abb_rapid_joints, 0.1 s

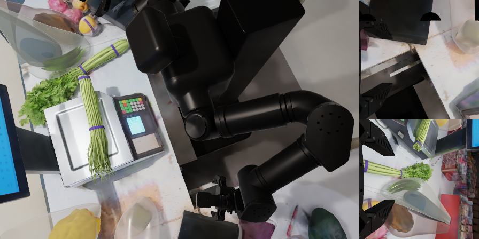R joints 25 -21 -75 -153 0 74 97, 266 -444 261, 74 34 -58, 40 -92 -3, 108. L joints 120 10 81 -152 39 27 -35, 21 481 125, 15 4 -99, -44 -89 -11, 108. Camera 118 331 1054, -8 -22 -97, -94 34 0
T_ROB_R: MoveAbsJ [25.3,-20.9,-75.4,-152.9,-0.4,74.4,96.6], vmax, fine, tool0;
T_ROB_R: g_MoveTo 107.8;
T_ROB_L: MoveAbsJ [120.3,10.2,81.2,-151.8,39.3,26.6,-35.4], vmax, fine, tool0;
T_ROB_L: g_MoveTo 107.8;

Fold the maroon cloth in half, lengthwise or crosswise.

T_ROB_L: MoveAbsJ [130.9,7.8,81.6,-153.2,40.2,23.4,-31.6], vmax, fine, tool0;
